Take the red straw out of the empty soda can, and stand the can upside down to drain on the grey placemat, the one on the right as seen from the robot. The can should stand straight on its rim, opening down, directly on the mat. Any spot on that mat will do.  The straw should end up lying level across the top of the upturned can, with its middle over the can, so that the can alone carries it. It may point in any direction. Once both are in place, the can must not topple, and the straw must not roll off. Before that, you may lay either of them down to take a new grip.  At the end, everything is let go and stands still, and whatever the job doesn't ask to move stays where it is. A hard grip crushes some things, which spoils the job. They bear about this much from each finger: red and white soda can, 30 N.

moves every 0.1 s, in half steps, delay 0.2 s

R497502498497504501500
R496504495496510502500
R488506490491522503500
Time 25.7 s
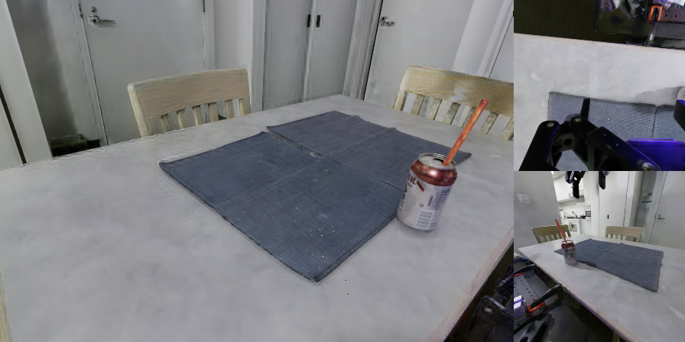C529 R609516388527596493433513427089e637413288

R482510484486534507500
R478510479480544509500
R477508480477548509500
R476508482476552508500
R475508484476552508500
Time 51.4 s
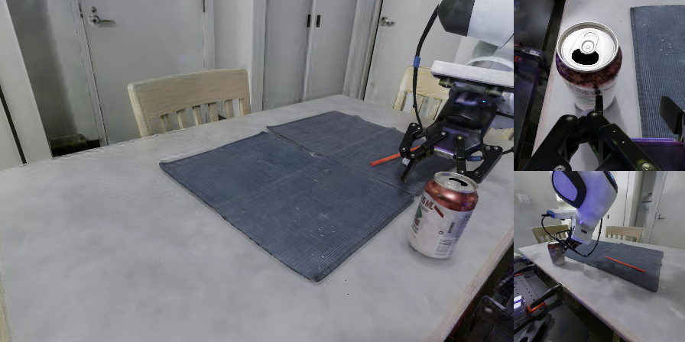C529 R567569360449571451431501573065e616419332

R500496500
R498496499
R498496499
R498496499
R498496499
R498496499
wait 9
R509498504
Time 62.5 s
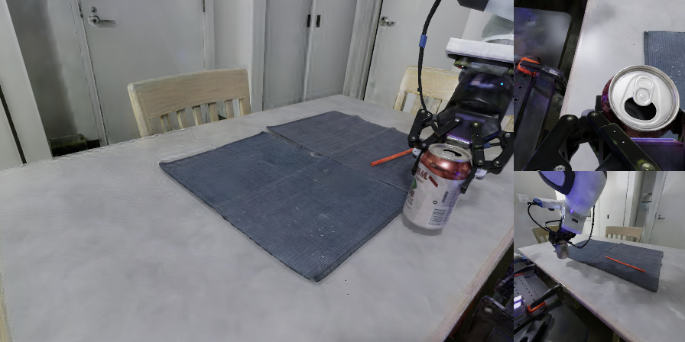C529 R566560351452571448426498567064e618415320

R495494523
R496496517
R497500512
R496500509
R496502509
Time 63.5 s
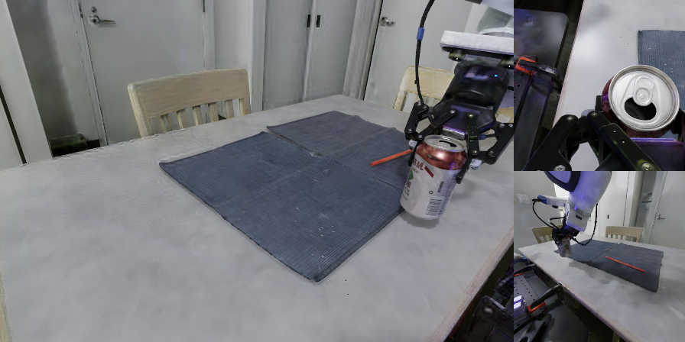C529 R565558355452571448426500568064e618415320

hold
hold
hold
hold
hold
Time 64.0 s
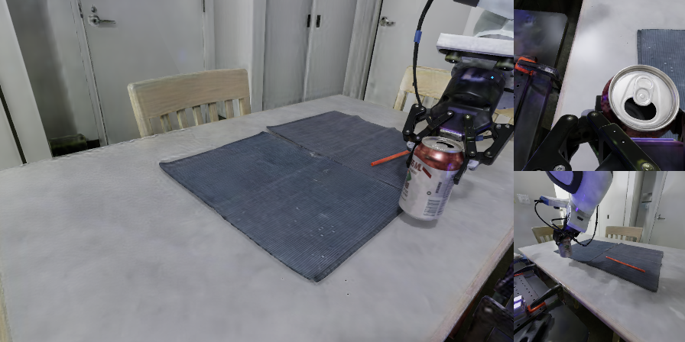C529 R565559355452570447426501568064e617415322

R498500511505500496500
R495502526508500491500
R491504554516502482500
R486508579524504475500
R486508572522504476500
R483510577525502476500
R483514582527502472500
R484516580526504474500
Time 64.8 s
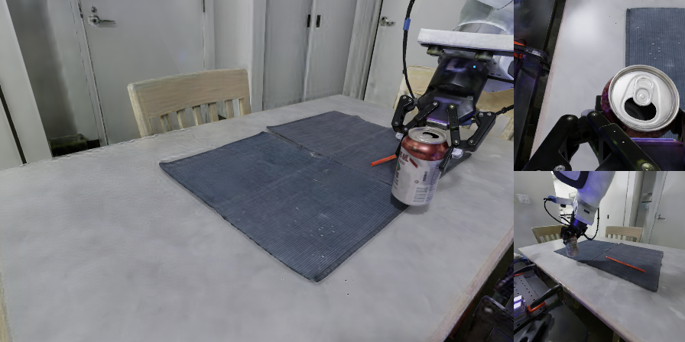C529 R564559364458578453427502569064e617415321

R479516587527504472500
R478516593527504472500
R479516587526504474500
R476516589526504474500
R475518593527504472500
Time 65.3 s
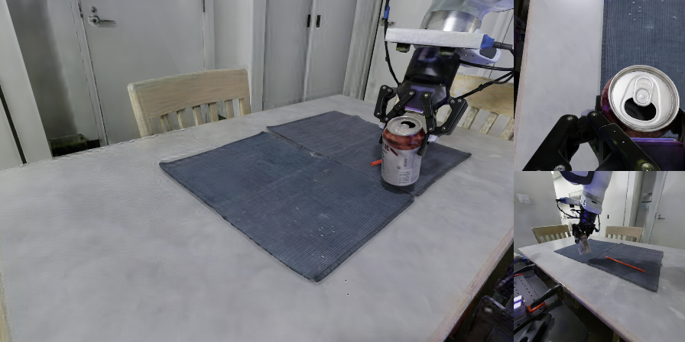C529 R563560380474591469429504570064e614416323

R477516587525504476500
R474516591527504477500
R476516596528504475500
R477516590525502476500
R475516593525502476500
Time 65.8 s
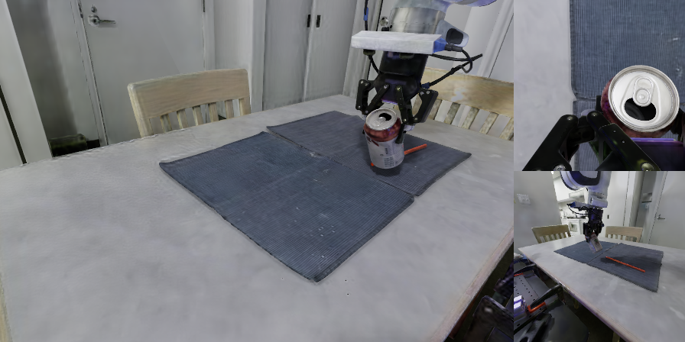C529 R560561396491598484431505572064e610419328

R472516599527502477500
R472516591526502479500
R469516595527502477500
R468516596528502475500
R471516589524502478500
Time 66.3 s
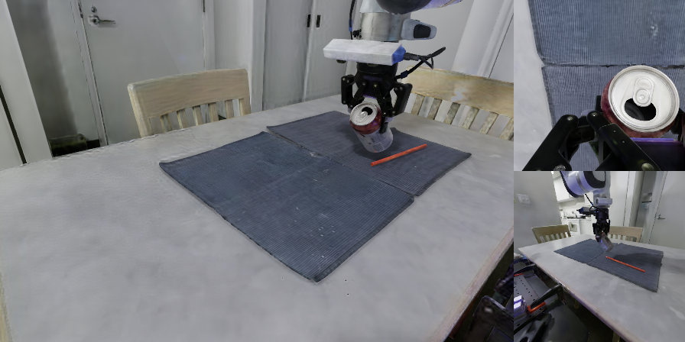C529 R559563412508600500433505574064e604423334

R470516590524502475500
R472514594523502472500
R472512587522502474500
R470514590524502475500
R471516593525502473500
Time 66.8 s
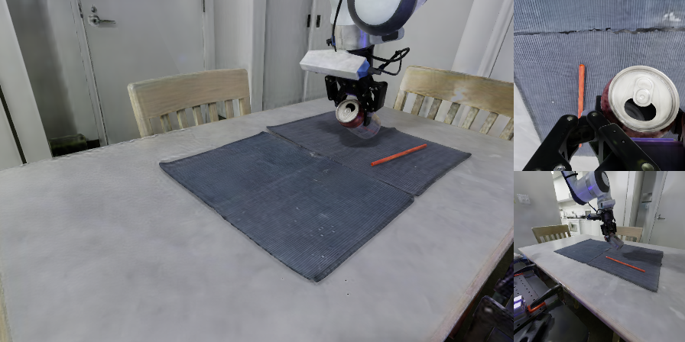C529 R557564428524596516436503577064e594430339

R472516587522502474500
R472526587524502470500
R470536586525500469500
R473534564521500475500
R474550543519498479500
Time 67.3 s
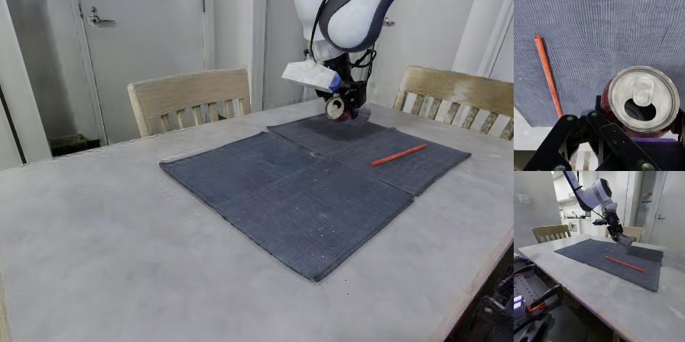C529 R555564442539588528438502579064e585439343

R480556527515498481500
R485556519514498483500
R487548513509500487500
R487542508507498490500
R487536506505498492500
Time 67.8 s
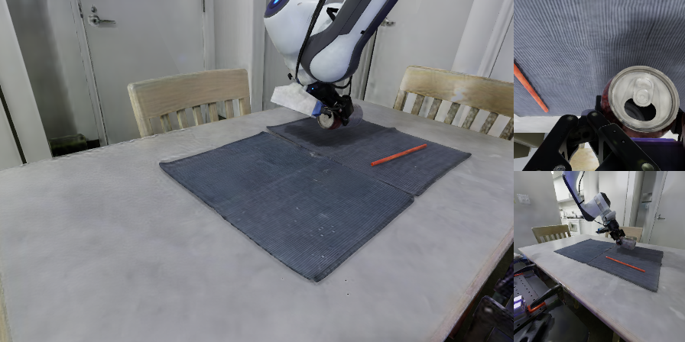C529 R553572451552576539440500580064e574452345

R489532502504498493500
R488530500
R489530498501498496500
R489526498
R491526496
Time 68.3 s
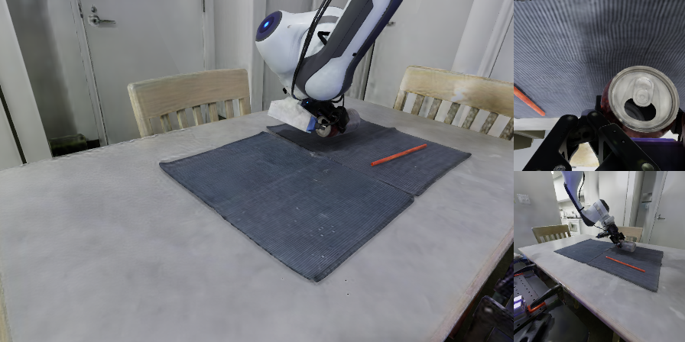C529 R553577452556572542440499580064e570458346

R491526496
R492522495
R492518495
R492514495498498499524
R492512495498498499524
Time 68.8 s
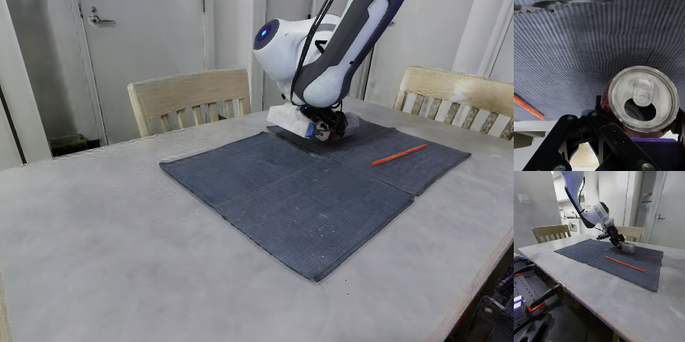C529 R553580452556571542440500580064e569460346

R490512493498496499522
R492510495498498499513
R493508496
R498504499
hold
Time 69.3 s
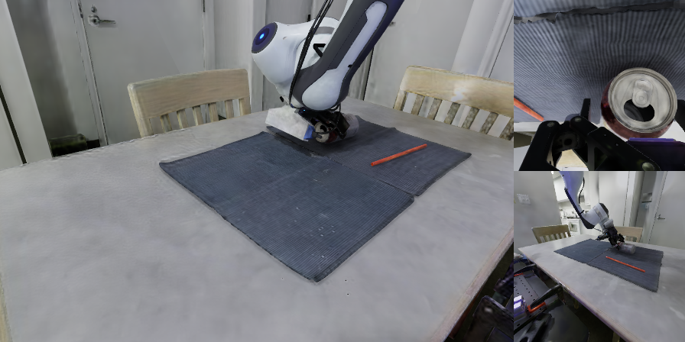C529 R552581452557570543440500580089e568461346

hold
hold
hold
hold
hold
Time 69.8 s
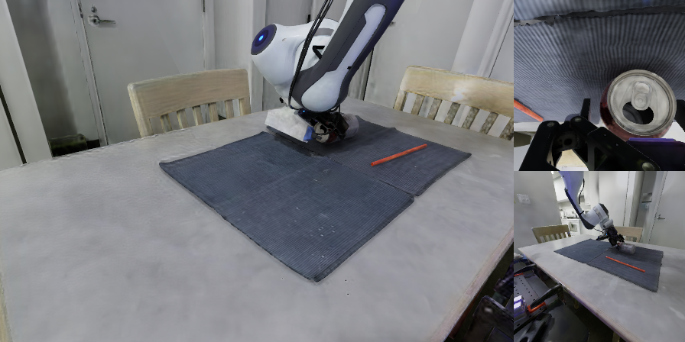C529 R552581452557570543440500580089e568461346

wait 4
R501490498495500504500
R503480499492500509500
R505456503482500520500
R508436505476498530500
R513434506469498540500
R516442501467498548500
R517462496466498549500
R514482493466498549500
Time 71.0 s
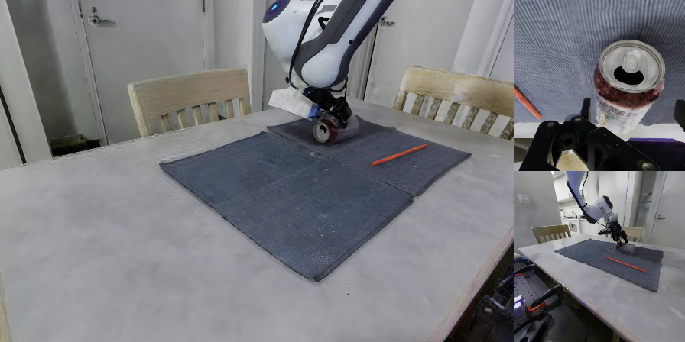C529 R552574455549580535440502580089e574456348

R511494490466496549500
R508500491468496549500
R507500493468496549500
R507496497468498549500
R507494500469498547500
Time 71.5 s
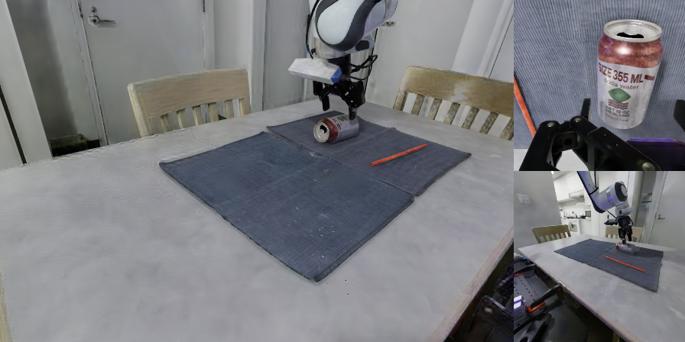C529 R556572456524596515440503580089e589448355

R506490506469498547500
R507490507469500544500
R505492510469500544500
R503498514469500544500
R504502517468500546500
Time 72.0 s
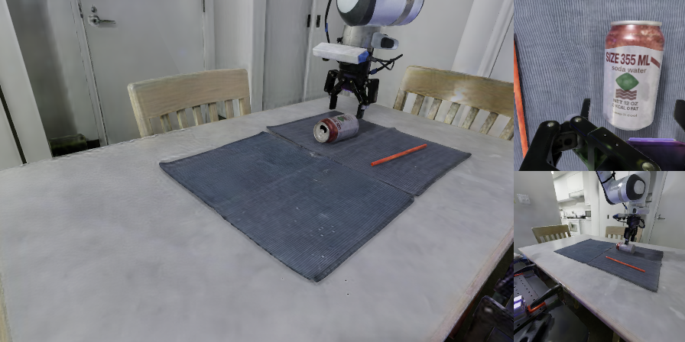C529 R559571456495600494439501580089e603449362

R502504518468500546500
R505504522468500546500
R504504524469502544500
R503504525470502543500
R499506523477502532500
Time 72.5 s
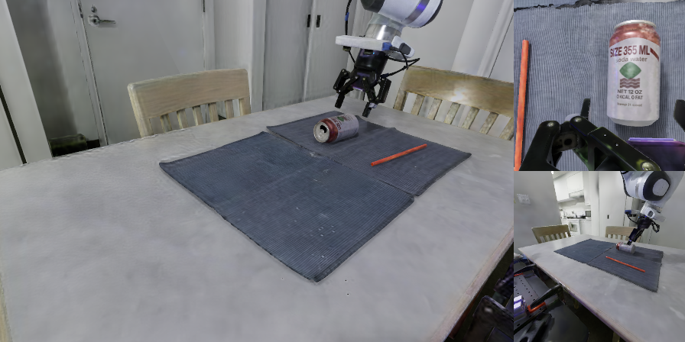C529 R562570457469592474439501579089e614456370

R500506526478502531500
R499504523477502532500
R499502523479502529500
R503504525484504525500
R502506523489504517500
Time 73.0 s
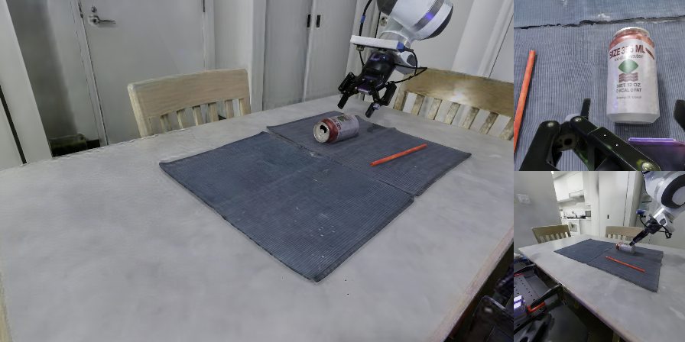C529 R563570458451578460438501578089e621470376

R498506518495504508500
R496502514498504503500
R496500509
R497498508
R499500504
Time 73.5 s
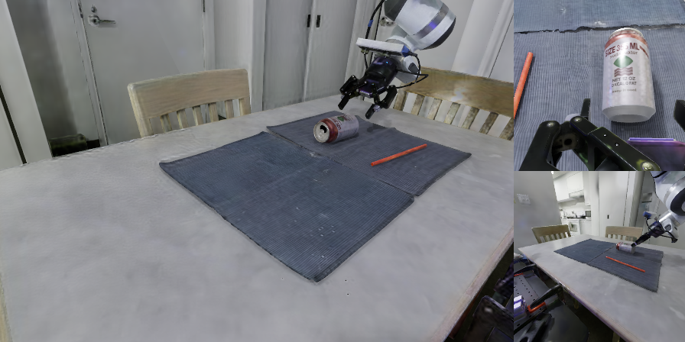C529 R564570460444571457438499578089e623481379

hold
hold
hold
hold
hold
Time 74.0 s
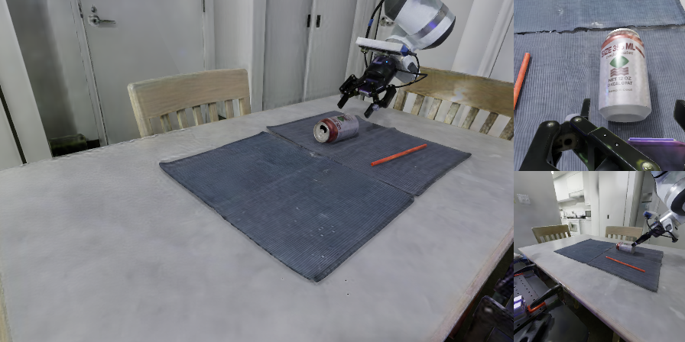C529 R563570461444570457439499579089e623482379

hold
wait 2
R495512492
R487524487500502500500
R478536479
R474542478
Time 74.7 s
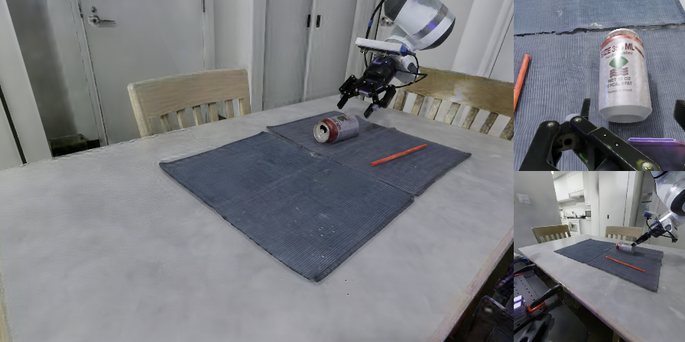C529 R563571461444570457439500580089e623483379

R472540477
R476534482
R478526486
R485518490
R487516491
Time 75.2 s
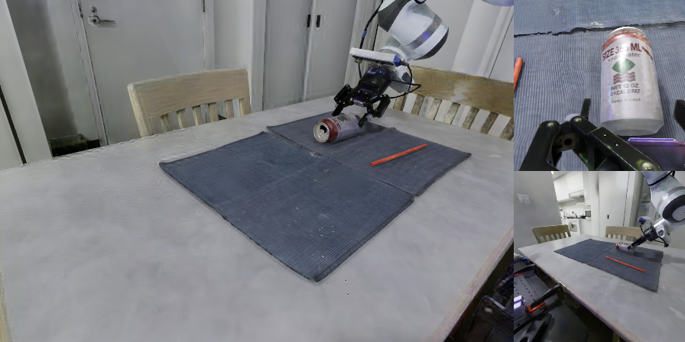C529 R559577458443570456440502580089e622483379

R487516491
R485516490
R483518489
R487514491
R490510493
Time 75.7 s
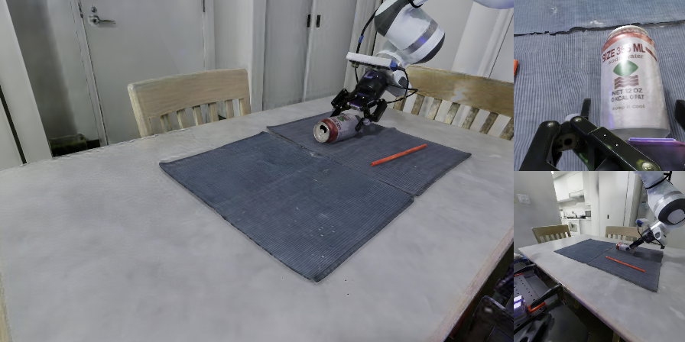C529 R557579456443570456440502580089e622483379

R493506496
R494504498
R494502498
R496502499504500501475
R498502496504500501475
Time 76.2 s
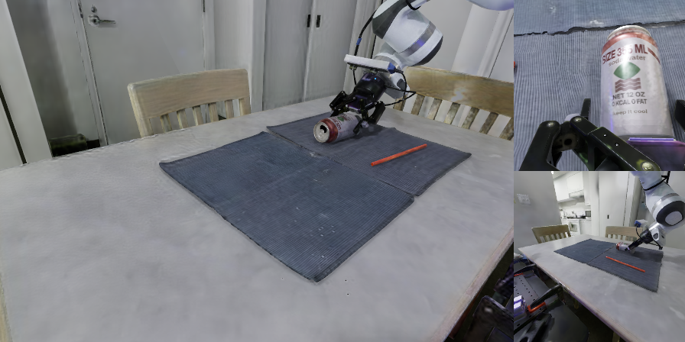C529 R556580455443570456440502580089e621482379

R501500496503498499478
R503496495501498498489
R507496497
R506498499
hold
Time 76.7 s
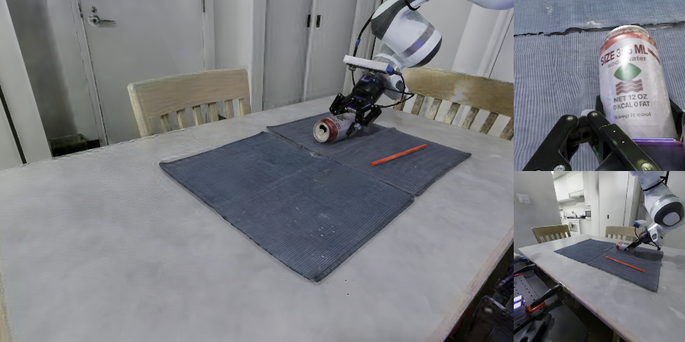C529 R555581455443570457440500580065e621481379

hold
hold
hold
hold
hold
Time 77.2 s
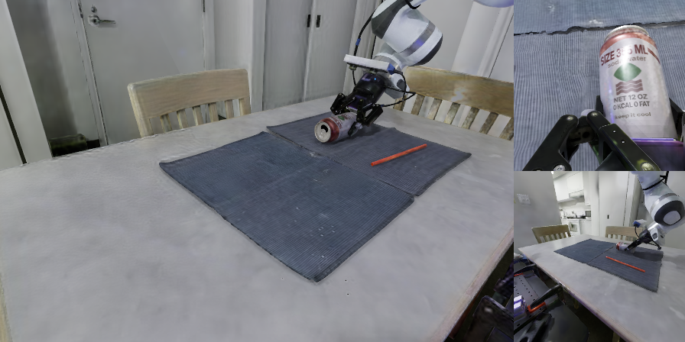C529 R556581455444571457440501580065e621480378

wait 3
R499488502504500498500
R501476503507500493500
R500458500515500481500
R501442498522500469500
R502442489527500458500
R506446483530500450500
R508456477532500447500
R512466474532500447500
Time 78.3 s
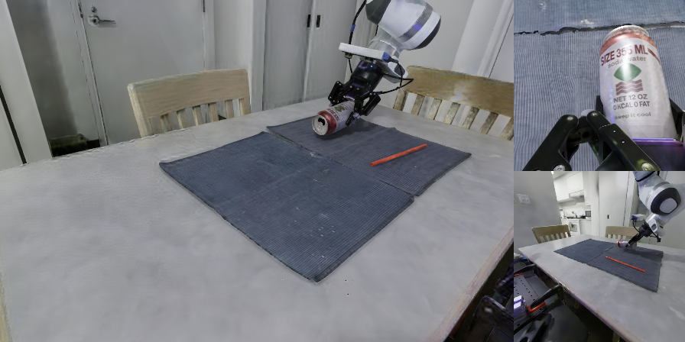C529 R554574458451581466440498580065e617469375

R513472473532500447500
R515474474534500448500
R512474477534502448500
R510474478534502451500
R508472481534502451500
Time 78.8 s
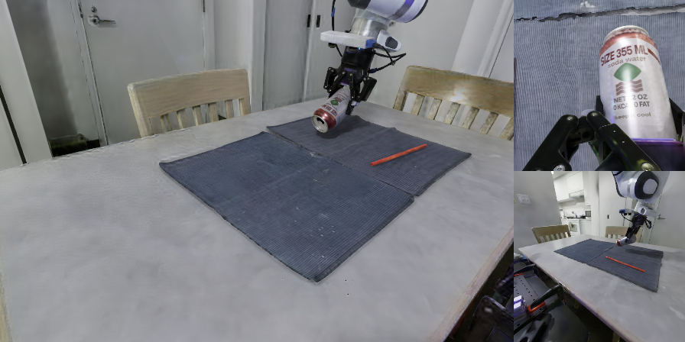C529 R554567457478596485440499580065e607452366

R506472483534500451500
R505478484534500451500
R503484488535500454500
R504494491535500454500
R504502493537498455500
